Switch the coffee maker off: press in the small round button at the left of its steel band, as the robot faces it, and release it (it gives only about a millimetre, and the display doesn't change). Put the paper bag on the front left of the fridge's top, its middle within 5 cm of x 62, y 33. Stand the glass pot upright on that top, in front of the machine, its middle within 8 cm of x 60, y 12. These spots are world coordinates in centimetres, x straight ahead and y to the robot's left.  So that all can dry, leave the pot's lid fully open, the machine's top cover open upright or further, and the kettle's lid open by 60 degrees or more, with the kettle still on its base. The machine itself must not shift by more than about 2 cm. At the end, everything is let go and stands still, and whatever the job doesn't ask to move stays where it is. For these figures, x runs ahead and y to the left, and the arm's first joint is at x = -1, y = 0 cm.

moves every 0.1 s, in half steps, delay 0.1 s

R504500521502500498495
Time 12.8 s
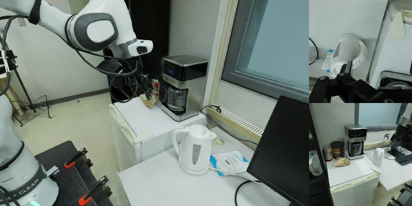C530 R489572384525596509435510575088e381475311

R508500541505500494495
R515498570509502493486
R518500592511504491490
R520500595511504493492
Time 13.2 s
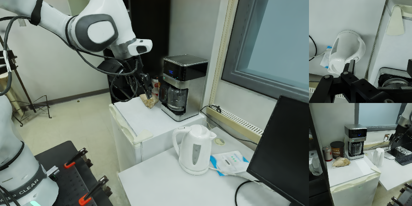C530 R490571389528595511435510575077e383474312

R524500601511504491489
R527498605513504491489
R529498606513504491489
R531498608513504491485
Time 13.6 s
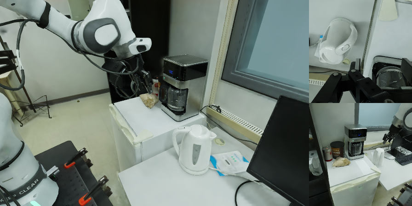C530 R491571400532593516436509576065e387473316

R533498610513504491488
R533498608511504489491
R533498610511504489488
R535498610511506489489
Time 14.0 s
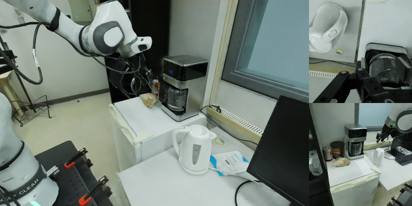C530 R494571416537590522437506578049e394472324

R537498606511506489491
R539498607513506489489
R539498607513504489489
R537498606513504489491
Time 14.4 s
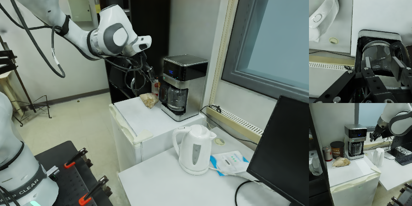C530 R497571431543586527439506579032e401473331

R537498608513504489489
R537496610515504490489
R537496610515504492489
R537496606515504492487
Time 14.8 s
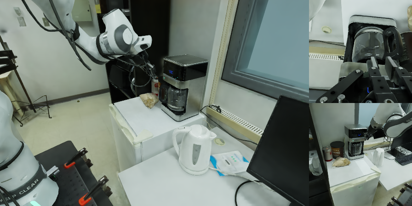C530 R500571444548582531440505580018e409475337

R534496598513504491490
R529498588513502493492
R524498577511502495500
R520496562509502495500
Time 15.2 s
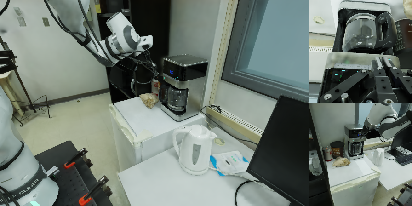C530 R503571456551579535441503581006e416477343

R519494552507502495495
R517494544507502495495
R516494538504502496500
R517494534504502496500
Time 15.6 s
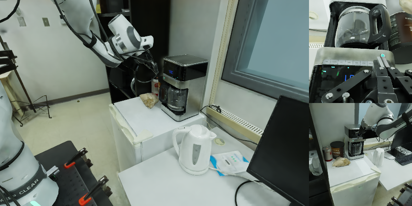C530 R504571462553577537442501581001e419479346

R517494532504502496500
R515494532505502494500
R515496528
R512496521
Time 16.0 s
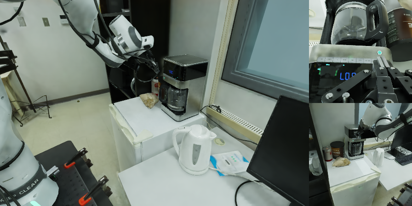C530 R505571465553576538442500581001e421480348

R512496517
R511496513
R511494511
R509494511
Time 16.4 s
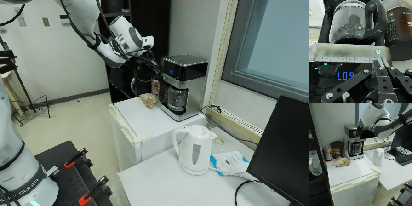C530 R505571466554575538442500581001e422480349

R509494511
R507496509
R505498507
R504500502
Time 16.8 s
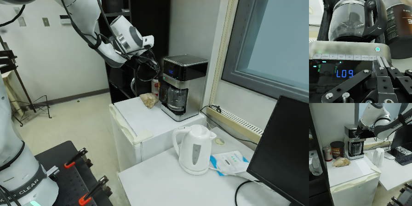C530 R506570468555574539442500582001e422481349

hold
hold
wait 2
R502514502
R505528509
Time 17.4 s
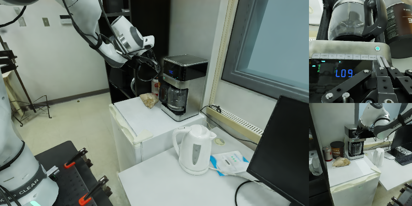C530 R506570468555574539442500582001e422481350

R506544515
R510552521
R508542519
R510538519
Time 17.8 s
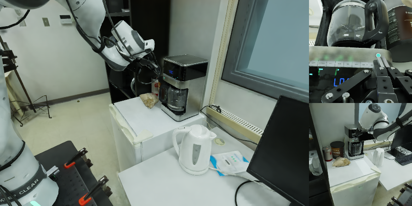C530 R507576469555574537443501582001e425483352

R508530519
R508528519
R504522517
R502520516
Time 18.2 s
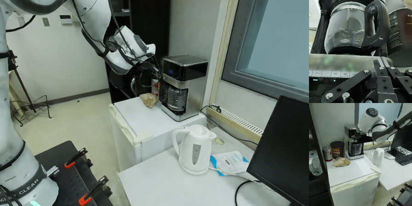C530 R508581471556575537443502582001e427485355

R502516516
R503516514
R503516514
R503518514
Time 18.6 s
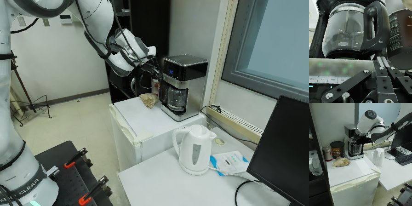C530 R509584472556575536443502582001e429487357

R501512512
R499508512
R499502510
R497500508
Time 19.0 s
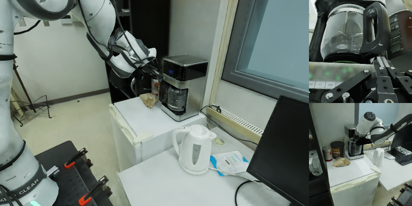C530 R510586473556575536443502582001e430488358

R497498508
R497500506
R498500504
hold
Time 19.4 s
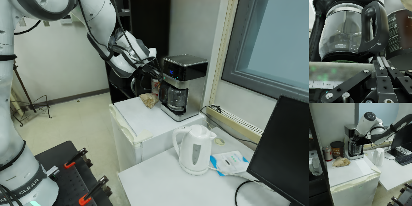C530 R509586473555574537443501582001e430488358

hold
hold
R502500502
R508500505
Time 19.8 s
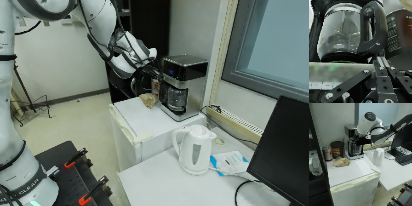C530 R509586474555574538442500582001e430488358

R511500507
R513500507
R515500508
R515500508
R517500510
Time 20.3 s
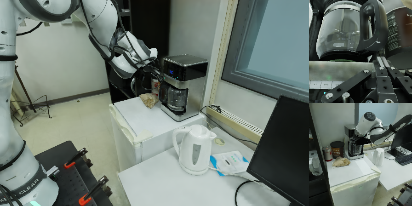C530 R511586475555574539443500582001e431489359

R517502510
R517502508
R517502508
R519502506
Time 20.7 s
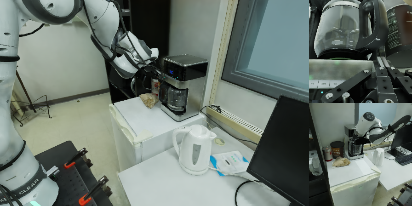C530 R512586476555574539443500582001e432490360

R500500500500500500500
hold
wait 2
R483500490
R464500482
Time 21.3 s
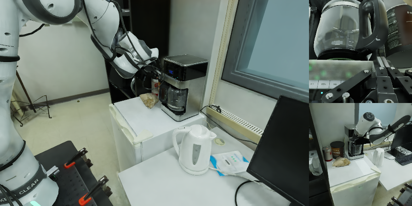C530 R512586476555574539443500582001e432490360

R441514490495498506514
R422526498493498509513
R430520497493500509510
R440530514489500513524
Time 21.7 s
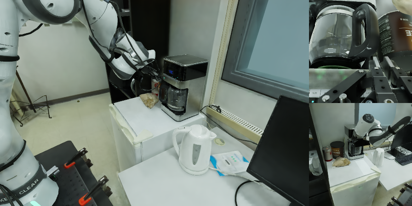C530 R506589478553575540441499581013e431490361

R453540527486500515521
R462550540482498516522
R466558555482494516537
R471564567480494518529
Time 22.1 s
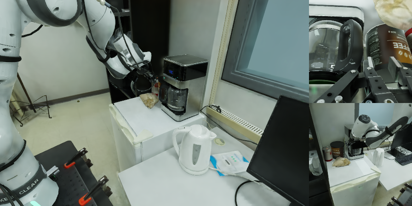C530 R499593481549579538441498581030e430491363

R475564570482494518520
R477560570482494518531
R479554564484494516522
R482546556486494515520
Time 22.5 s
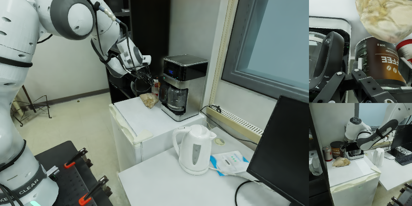C530 R493603491541585533439499579061e434499370

R485536547487494513513
R488528535489494511505
R489520529489496509510
R488516523491496509510
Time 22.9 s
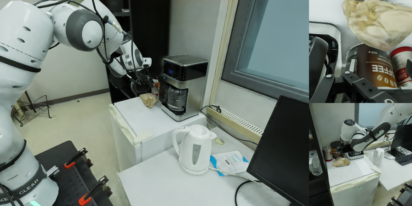C530 R492608498536588530438499578078e437506376

R488514519491496509510
R486512517491496509505
R486512515491496509500
R486510515491496509500
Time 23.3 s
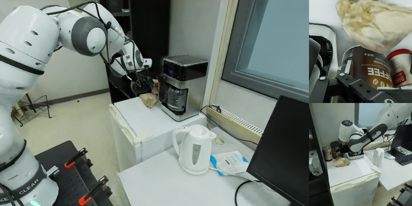C530 R491611501535589529437499578088e438510378

R487508513491496509500
R487504509491496507500
R490502503493496507500
R490500501493498505500
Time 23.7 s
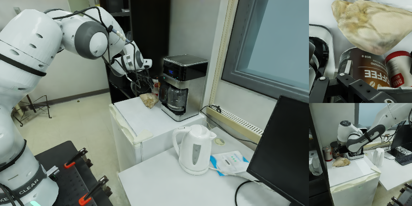C530 R490612502533590528437499578088e438512379

R490498497493498505500
R490498497493498505500
R490496499495498506500
R494498499
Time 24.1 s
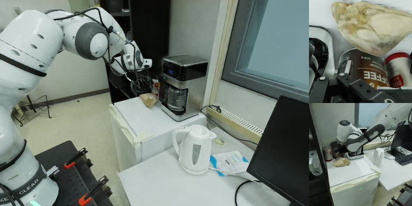C530 R490612503532591527437499578088e438512380

hold
hold
R502502496
R502502498
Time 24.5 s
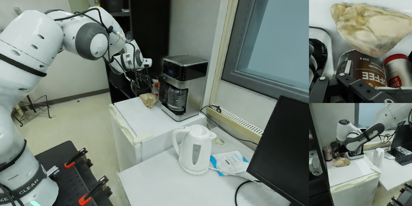C530 R489612503531592526436500577088e438512380

hold
hold
hold
hold
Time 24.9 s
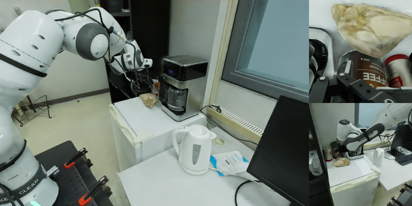C530 R489612502530592526436499577088e439513380

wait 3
R515512510
R530526521
R549542533500498498500
R562558543
R560556543
R560562545
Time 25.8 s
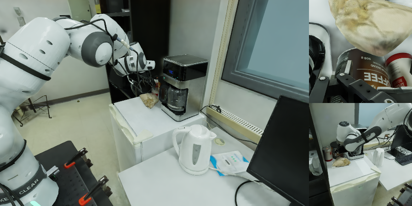C530 R494617505530592527436499577088e441520382

R555562548
R544562543
R532562538
R519544530
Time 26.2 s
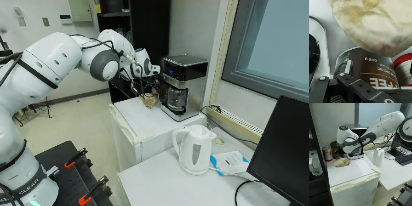C530 R502626509529592527436498577088e443532386

R512538523
R508532519
R506528515
R507522511
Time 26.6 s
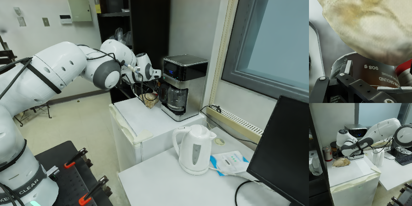C530 R503633512529592527436498577088e443540389

R505520509
R505516509
R505516509
R503516510
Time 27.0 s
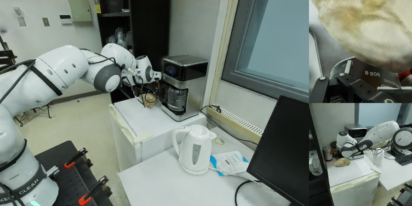C530 R504636512529592527436498577088e443544389

R503518508
R503518508
R503512508
R503506508
